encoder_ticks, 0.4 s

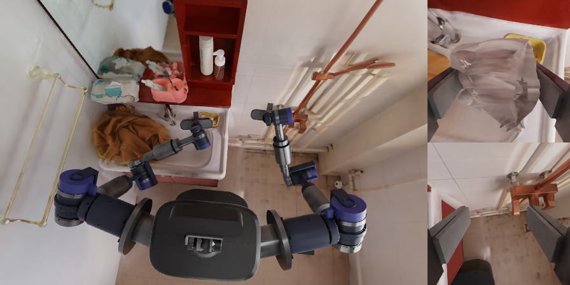R joints 133 -87 -98 -99 -13 115 19, 562 -266 81, 51 -21 -84, -13 -98 16, 57. L joints 53 98 -43 -82 7 102 -69, 535 121 -27, 51 10 -85, 17 -99 -2, 60. Camera -16 -10 1198, 33 2 -94, 9 -100 1
3558,1062,927,923,1894,3356,2261,57,2649,3158,1555,1116,2132,3207,1267,60

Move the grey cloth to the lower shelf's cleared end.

3558,1062,927,923,1894,3356,2261,56,2519,3168,1521,1145,2056,3259,1309,21
